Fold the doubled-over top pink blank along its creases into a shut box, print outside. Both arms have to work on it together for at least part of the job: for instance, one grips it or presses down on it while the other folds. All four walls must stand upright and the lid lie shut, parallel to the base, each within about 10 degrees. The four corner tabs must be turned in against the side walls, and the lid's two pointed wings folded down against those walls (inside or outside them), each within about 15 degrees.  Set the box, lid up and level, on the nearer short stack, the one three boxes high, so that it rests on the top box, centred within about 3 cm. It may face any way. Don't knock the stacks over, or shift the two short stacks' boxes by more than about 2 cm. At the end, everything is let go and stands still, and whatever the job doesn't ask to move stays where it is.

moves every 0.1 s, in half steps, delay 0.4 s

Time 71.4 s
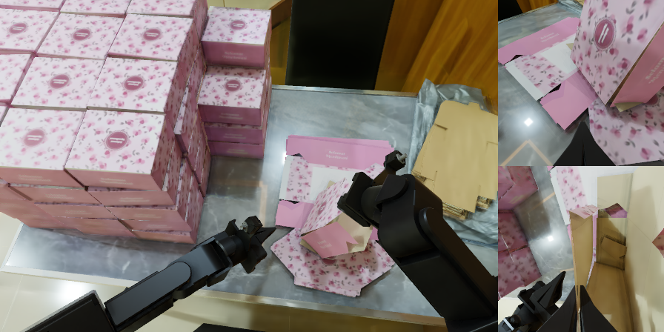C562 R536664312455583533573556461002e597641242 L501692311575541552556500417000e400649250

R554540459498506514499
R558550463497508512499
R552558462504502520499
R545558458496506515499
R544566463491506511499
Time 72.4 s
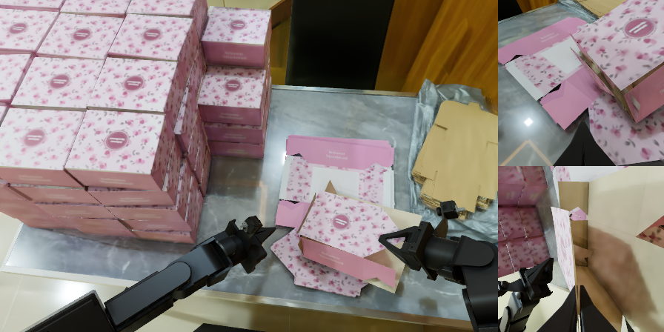C562 R555675300432558544552581474002e599646203 L501692311575541552556500417000e400649250

R520530483501504512499
R513518488505502511499
R511514493505502511499
R511512495503502510499
R507506495501502506499
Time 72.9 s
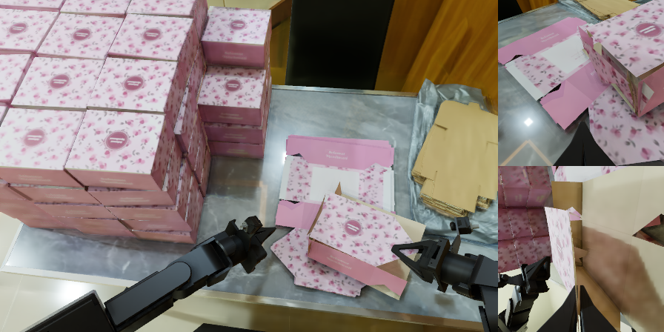C562 R562683297428551547544586476002e597647197 L501692311575541552556500417000e400649250

R505502495503502506499
R504500498505502507499
R505506495503502510499
R505508495503502510499
R506504497503502506499
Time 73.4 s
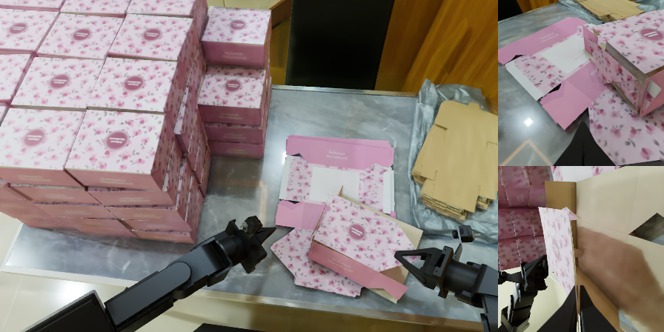C562 R564686296425546548540589478002e596647196 L501692311575541552556500417000e400649250

R502496500
R500490500
R500490500
R500490500
R500490500
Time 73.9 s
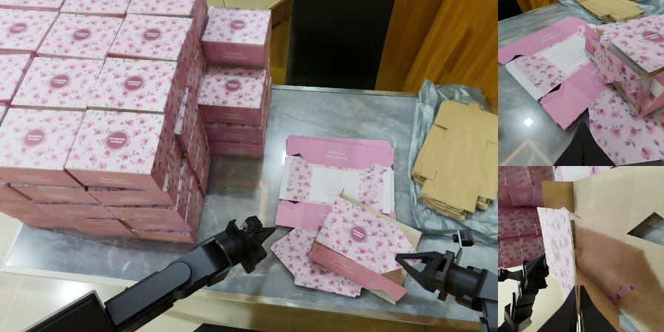C562 R565689295424542549537591479002e595648196 L501692311575541552556500417000e400649250

R498492500
R496494500
R498496500
hold
hold
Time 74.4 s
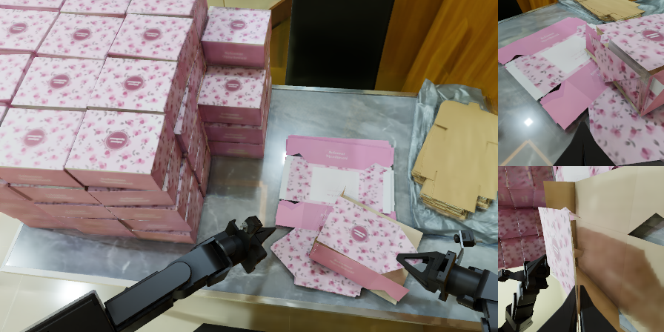C562 R565689295424542550536591479002e595648195 L501692311575541552556500417000e401649251

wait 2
R498498500500502500499 L520480512500500500514
R498498498500504500499 L537460524500500500508
R496496497500504500499 L552440530502500496506
R495498495500508500499 L568428544503498496504
R495496495502512500499 L574434546500498500506
R493498493502510500499 L563448537500498500505
R491500491500512498499 L565464537493494507509
R493498493500514498499 L567486536484490516508
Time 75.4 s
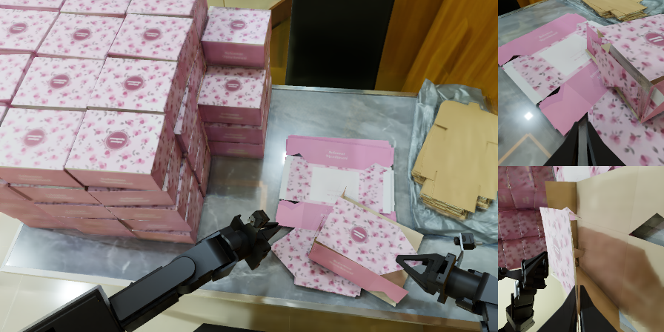C562 R565688294425541552534591477002e593648193 L506688314573546551557500418008e405650254

R491496491502510498499 L586482542484488516512
R493500493500508498499 L586488542482488520509
L579496541482488520513
L576498545483488522509
L550498530491494513505
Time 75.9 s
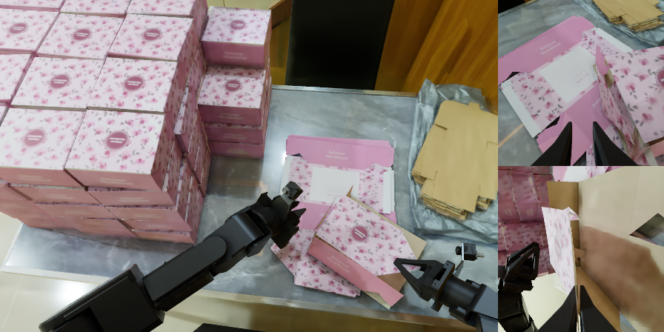C562 R563688292432540561530592474002e590649188 L522683323560563549565497424024e423652264

L545496527493496511509
L537504524488492518509
L540504533490490517505
L545484521497498506500
L534490516497498506508
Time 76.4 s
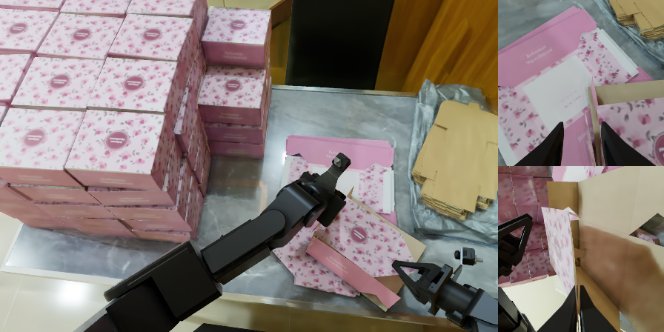C562 R562688291433540562530591473002e588650186 L535683328549575544570496429037e443650274

L522500516495496509508
L521500522495496511505e534468534
L528490517497498506500e532468534
L530486515499500506500
L524492511498498504500
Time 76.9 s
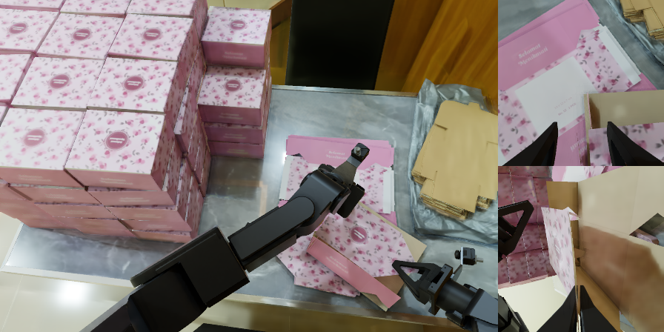C562 R562688291433541562531591473002e588650186 L540685333537584540575498434048e453646279

L523496509497498504500
L522494512497498506500
L520490512
L515488506e510480519
L508492503e504484516
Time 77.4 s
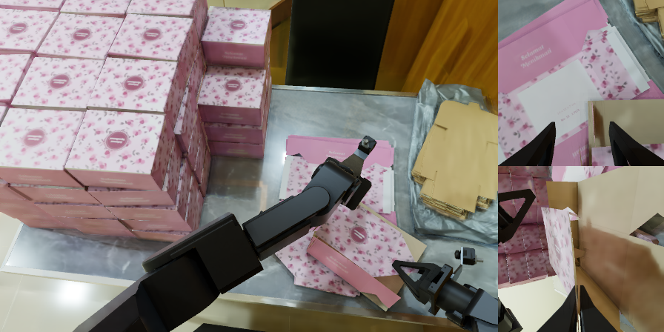C562 R563688291433541562531591473002e588650186 L543685335533587538577499436049e458642283

L505490509
L505488509
L503488512
L503492508
L502496504
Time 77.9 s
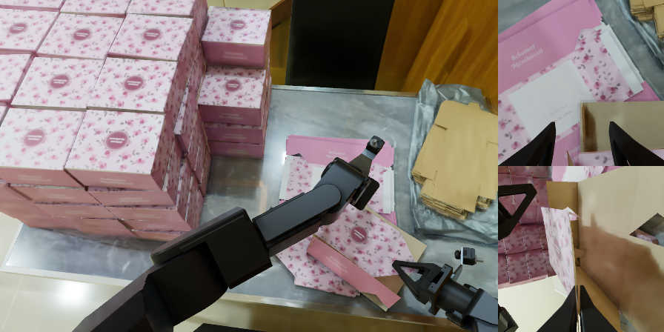C562 R563688291433541562531591473002e588650186 L546685334532588536577499436049e461640285

hold
hold
hold
hold
L500524502500500500491
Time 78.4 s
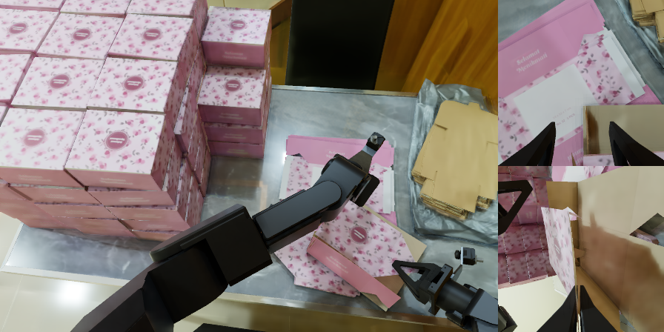C562 R563688291433541562531591473002e588650186 L546684336531587537577500436049e462639285

L502544504500500500491
L498556498496500502495
L503540490
L505530487496500500485
L507530489498500498485
L506528485496500498493e506496503
L504522481494500501489e502496504
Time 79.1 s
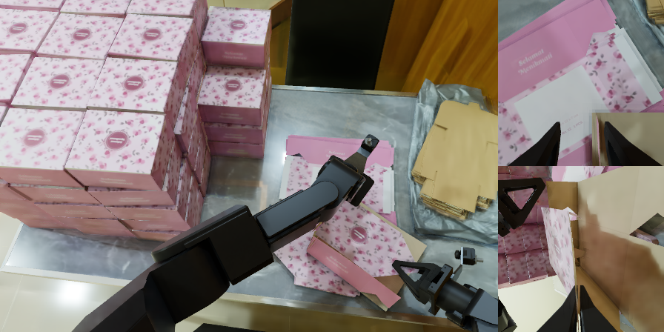C562 R563688291433541562531591473002e588650186 L545690339530587539578501437040e462639285

L499510492500504504488
L500500500500500500493
hold
hold
hold
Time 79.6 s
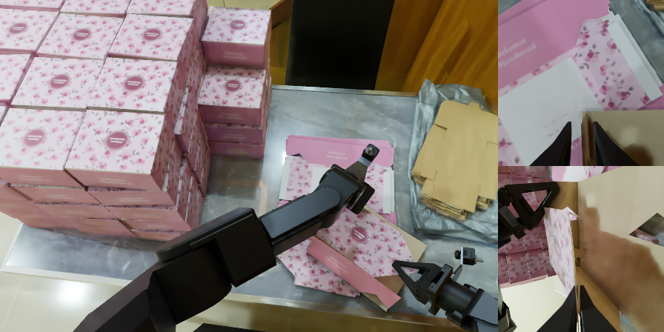C562 R563688291433541562531591473002e588650186 L547695336532588537577499436012e464639285

L500498502500500500488
L500498502500500500488
hold
hold
hold
hold
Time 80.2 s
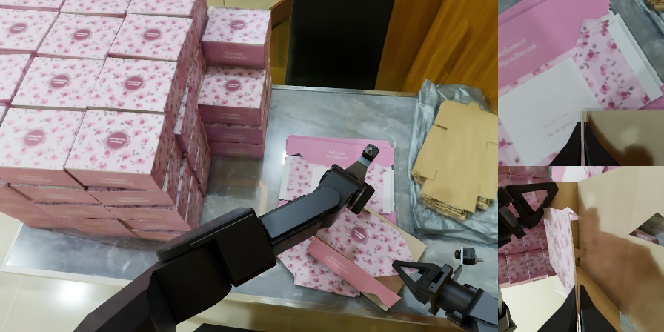C562 R563688291433541562531591473002e588650186 L547695336532587537577499436002e464639285

hold
R498500496
R493500493
R491500489
R488504483
R488504483
R486506486
R486504486 Le497490510
R489504489 Le497490510
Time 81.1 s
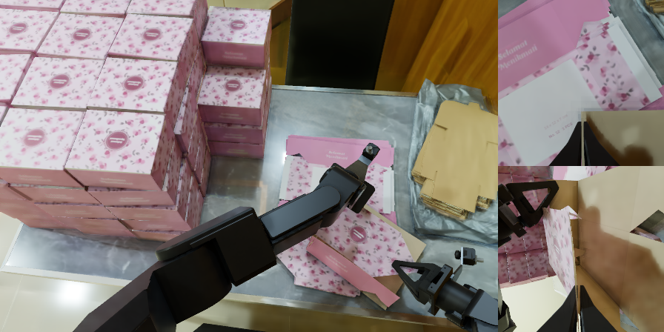C562 R562688290433541562531591473002e588649185 L547694337532587537577499436002e464638286

R493504491
R493504495
R493504495 L500502496
R493504495 L500502496
R493504495 L500504496
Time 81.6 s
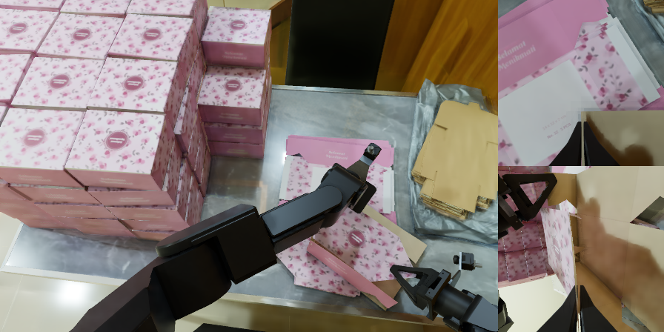C562 R561688289433541562531591473002e587649183 L548694336532587537577499436002e464637287

R493504495 L498504498
R496504497
hold
hold
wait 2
R500500500500500500514
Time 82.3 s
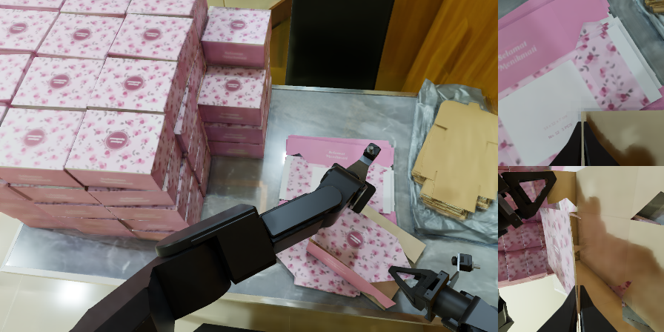C562 R560688289433541562531591473002e587649183 L547694336532587537577499436002e464637287

R500500500500500500513
R500500500500500500510
hold
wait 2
R518490484
R534480468
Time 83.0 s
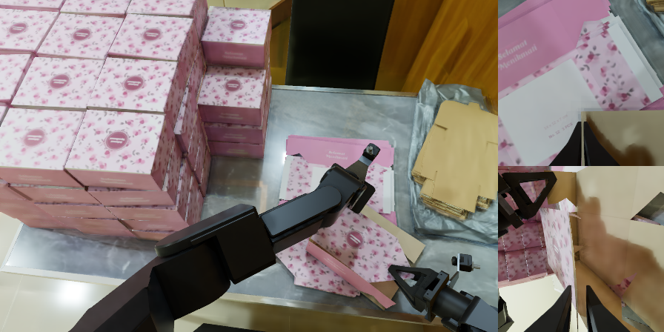C562 R560688288433541562531591473013e587648182 L547695336532587537577499436002e464637287

R551472456
R562464458
R542436481502494498537
R516412502498488500537
R493408523504490500540
R481420530508496497536
R469444540508498499540
